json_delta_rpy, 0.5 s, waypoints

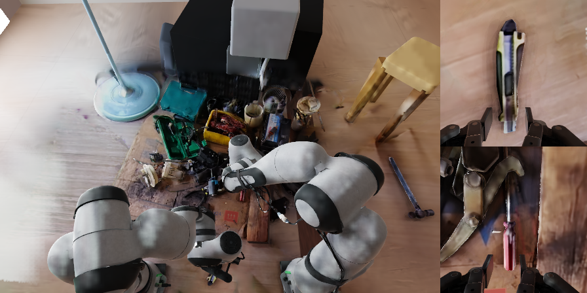R 370 -94 56, -15 -8 -99, -20 -97 11, 37. L 82 6 23, 4 8 -100, 44 90 9, 46. Camera -101 10 1187, 54 0 -84, -2 -100 -1

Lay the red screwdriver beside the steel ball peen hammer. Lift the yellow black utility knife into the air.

{"right": {"position": {"x": -0.9, "y": -7.7, "z": -11.7}, "rotation": {"roll": -1.5, "pitch": 0.1, "yaw": 0.9}, "grip": 0.41}, "left": {"position": {"x": 0.0, "y": 0.0, "z": -0.1}, "grip": 0.52}}
